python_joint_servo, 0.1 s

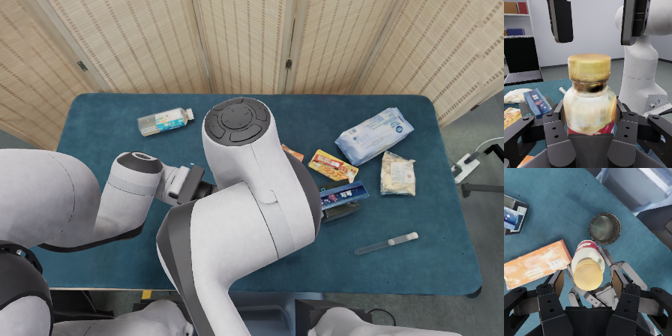R joints 8 -36 32 -145 19 111 120, 273 8 303, -2 -1 -100, -66 75 1, 58. L joints 4 -1 -5 -156 -71 92 111, 277 11 215, -29 -94 -17, -96 30 0, 53. Camera 124 -16 867, 39 3 -92, 4 -100 -2
right.servo_j([0.136, -0.629, 0.552, -2.537, 0.340, 1.943, 2.093])
right.gripper.move(0.058)
left.servo_j([0.073, -0.020, -0.084, -2.726, -1.238, 1.608, 1.943])
left.gripper.move(0.053)

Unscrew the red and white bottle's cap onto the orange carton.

right.servo_j([0.137, -0.613, 0.568, -2.567, 0.351, 2.004, 2.089])
left.servo_j([0.073, -0.020, -0.084, -2.726, -1.237, 1.608, 1.943])
left.gripper.move(0.013)
